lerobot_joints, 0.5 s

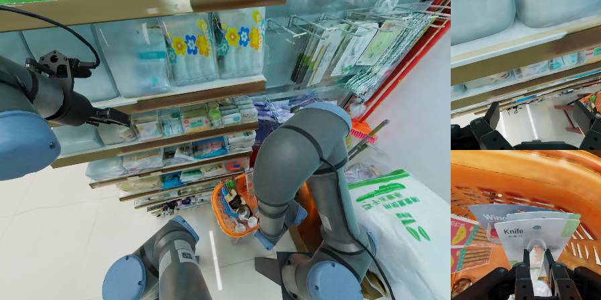R joints -47 -133 -153 10 75 96, 329 -248 687, 12 -25 -96, -80 -59 6, 19. L joints -44 -55 -110 -84 70 41, 380 347 1271, 48 0 -88, -1 -100 -1, 88. Camera 70 7 1602, 56 2 -83, 3 -100 -1
{"right_j1.pos": -46.9, "right_j2.pos": -132.9, "right_j3.pos": -152.5, "right_j4.pos": 10.1, "right_j5.pos": 74.5, "right_j6.pos": 96.2, "right_grip.pos": 22, "left_j1.pos": -44.5, "left_j2.pos": -54.7, "left_j3.pos": -109.9, "left_j4.pos": -84.1, "left_j5.pos": 70.1, "left_j6.pos": 41.4, "left_grip.pos": 100}

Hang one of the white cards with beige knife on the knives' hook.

{"right_j1.pos": -47.8, "right_j2.pos": -126.7, "right_j3.pos": -153.2, "right_j4.pos": 4.8, "right_j5.pos": 74.4, "right_j6.pos": 95.3, "right_grip.pos": 0, "left_j1.pos": -44.5, "left_j2.pos": -54.7, "left_j3.pos": -109.9, "left_j4.pos": -84.1, "left_j5.pos": 70.1, "left_j6.pos": 41.4, "left_grip.pos": 100}
